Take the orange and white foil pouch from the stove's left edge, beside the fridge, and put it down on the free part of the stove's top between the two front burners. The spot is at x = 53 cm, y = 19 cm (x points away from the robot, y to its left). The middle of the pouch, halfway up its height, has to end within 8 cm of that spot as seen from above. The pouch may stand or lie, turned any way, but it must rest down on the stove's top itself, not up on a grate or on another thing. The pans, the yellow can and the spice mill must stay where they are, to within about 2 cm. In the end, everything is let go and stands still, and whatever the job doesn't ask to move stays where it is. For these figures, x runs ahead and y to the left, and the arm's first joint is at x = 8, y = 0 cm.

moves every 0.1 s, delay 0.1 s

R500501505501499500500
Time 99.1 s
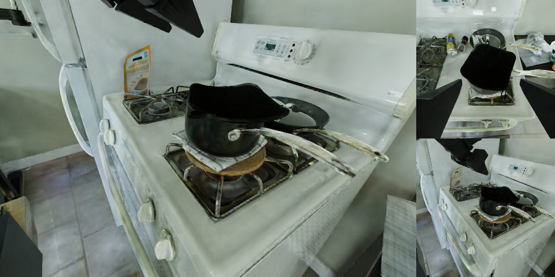C532 R489509331561566543558499418087

R498503518503496500500
R494506535506493500500
R488510552509489501500
R479513565511486502500
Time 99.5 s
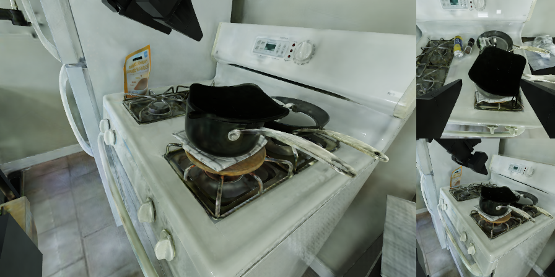C532 R488511344558563552564505424087

R469515573513484503500
R457517577514482504500
R445518576514481506500
R435518570514480507500
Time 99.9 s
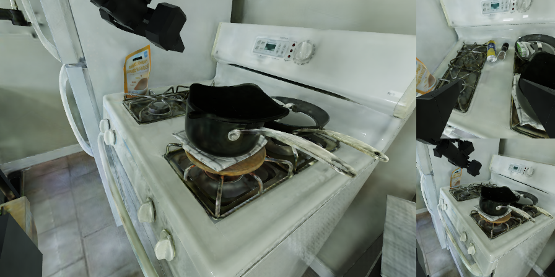C532 R471518374539554575580521443087

R429517562513480508500
R426517551511481509500
R430515539509483509500
R438512527507485507500
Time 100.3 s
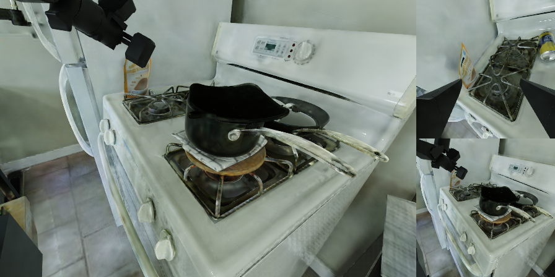C532 R442525395512544589587538470087

R452509517505489505500
R471505509503494503500
R489502504501497502500
R498501501
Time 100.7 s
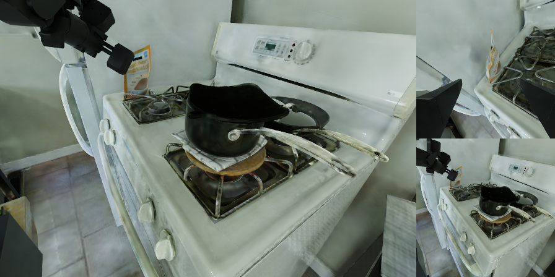C532 R429528400500540592588544481087

hold
hold
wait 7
R501501506
R504502523501502499500
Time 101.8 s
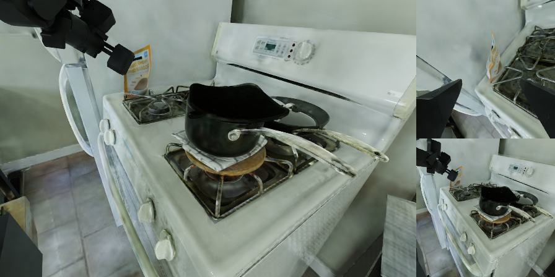C532 R430528401500540592588544481087

R507507543500503499500
R508514557500503499500
R508521559500503499500
R506523550500503499500
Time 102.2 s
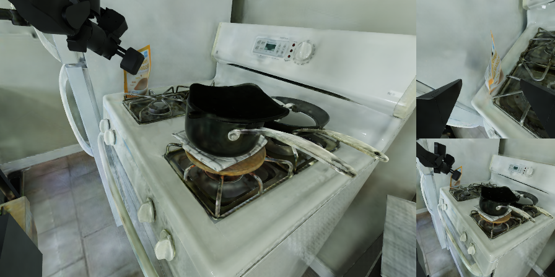C532 R432534421503540592588543478087

R503516532
R501507513
R501501503
hold
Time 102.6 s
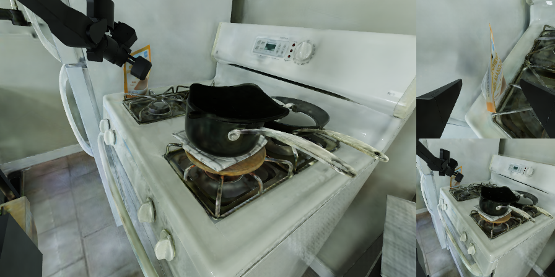C532 R433539429505540591588542477087

hold
hold
hold
R500500500500501500460
R499500500500501500460
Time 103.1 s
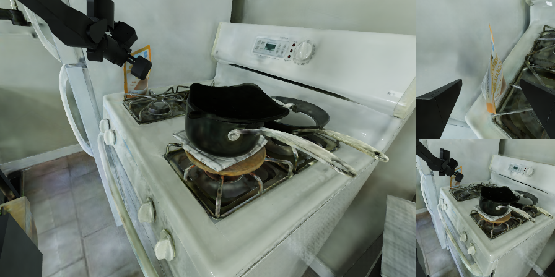C532 R433539429505540591588542477071

R500500500500500500460
R500500500500500500460
R500500500500500500473
R500500500500500500486
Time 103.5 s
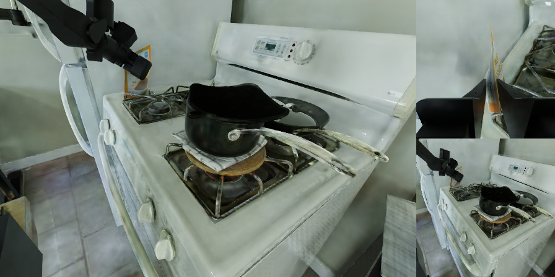C532 R433539429505540591588542476006

R500500500500500500495
R500500500500500500495
R500500500500500500495
R500489500
R500478500
R501463499
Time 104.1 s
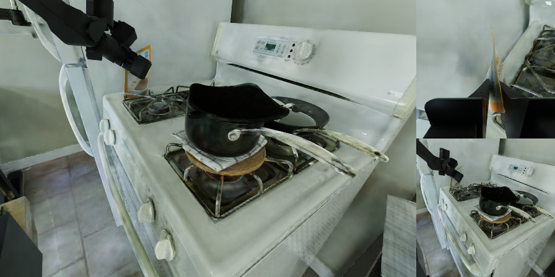C532 R433536429505541591588542476006

R502453499
R505454494
R509459489
R506477491
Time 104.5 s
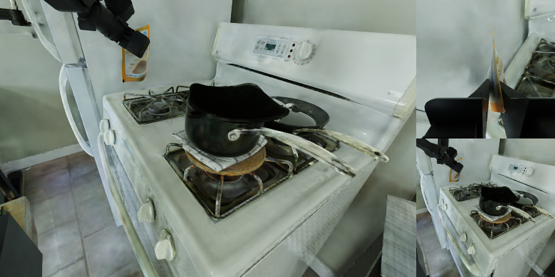C532 R435519427506541591587542475006

R502490497
hold
hold
R500498500
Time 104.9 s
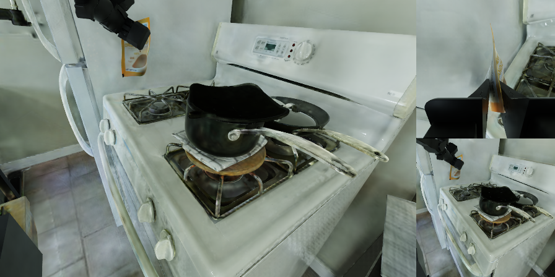C532 R435517426506541591587542476006

R500498500
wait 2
R513500490499503499495
R544503464494512497495
R576509430488522494495
R590516400483529492495
R580521387482530492495
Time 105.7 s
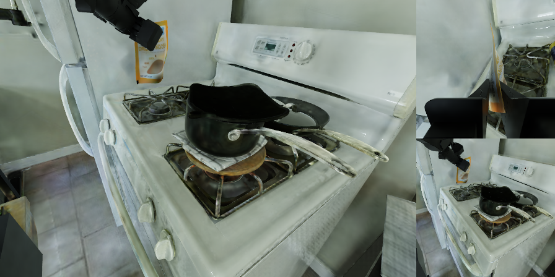C532 R460519401531551580581531449006

R558521396483525494495
R532515430488516497495
R511507470495506499495
R501501494
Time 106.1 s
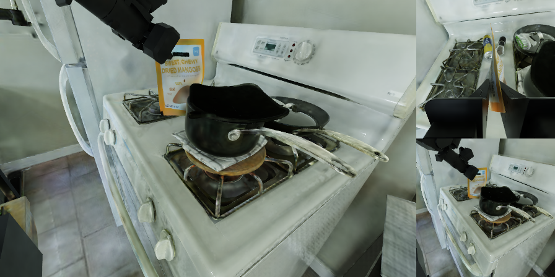C532 R477524371552560560567516427006

hold
hold
hold
R500510500
R500529500
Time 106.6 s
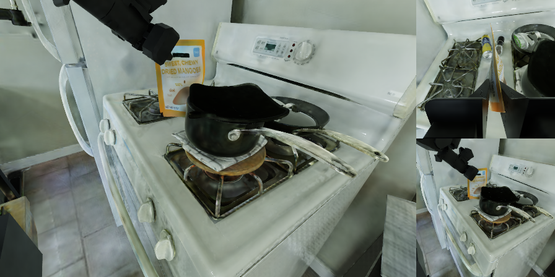C532 R476525371552560561567516427006

R500535500
R500521500
R500504500
hold
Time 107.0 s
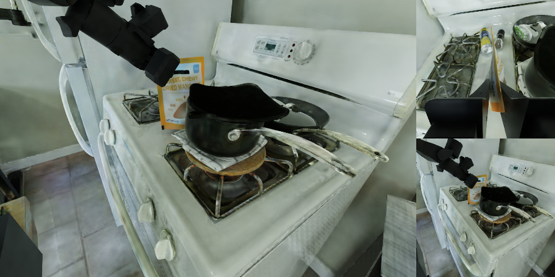C532 R476534371552560561567516427006

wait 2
R500501500
R500503500
R500505500
R500506500
R500506500
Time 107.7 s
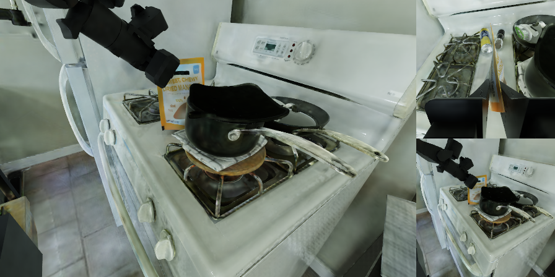C532 R476535371552560561567516427006

R500506500
R500506500
R500506500
R500506500
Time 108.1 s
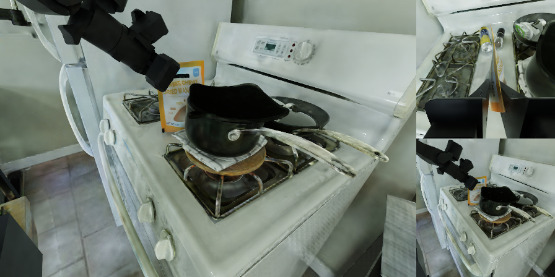C532 R476536371552559561567516427006

R500500500
R500500500
hold
hold
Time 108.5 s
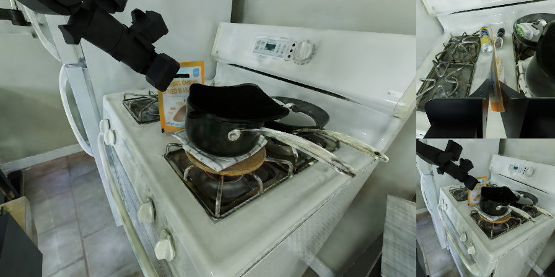C532 R476536371552560561567516427006

hold
R500501501501500500538
R500502500500500500538
R500502499500500500531
R499500500500500500509
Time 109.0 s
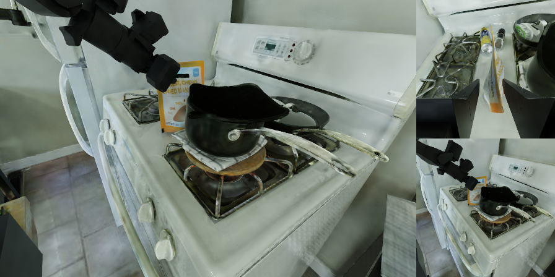C532 R476536372552560561567516428046

hold
hold
hold
hold
R496492495500500500540
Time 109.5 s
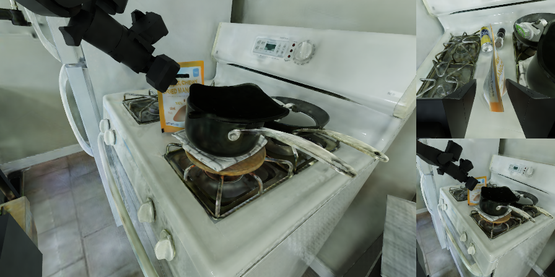C532 R476536372552559561567516428044

R491484489500500499540
R485473482500500500529
R481467477500500500507
R480463475
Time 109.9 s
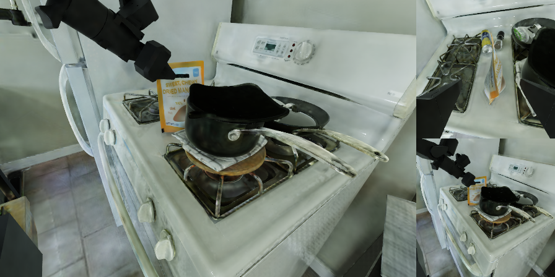C532 R471526365552559562567516428087

R479464475
R488478485
R496493495
hold
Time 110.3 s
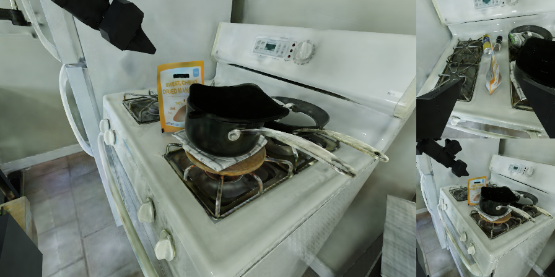C532 R466517359552559562567516428087

hold
hold
hold
hold
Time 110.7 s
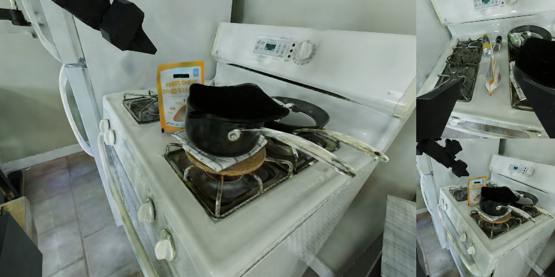C532 R466517359552559562567516428087

hold
hold
hold
hold
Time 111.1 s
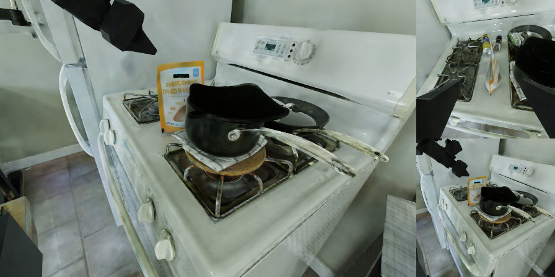C532 R466517359552559562567516428087

hold
hold
hold
hold
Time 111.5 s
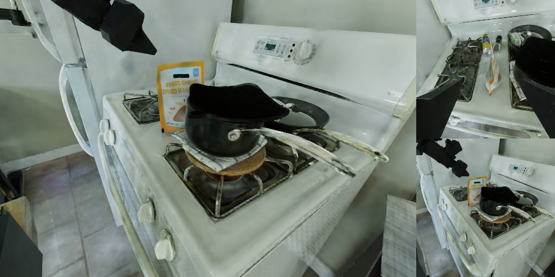C532 R466517359552559562567516428087

done
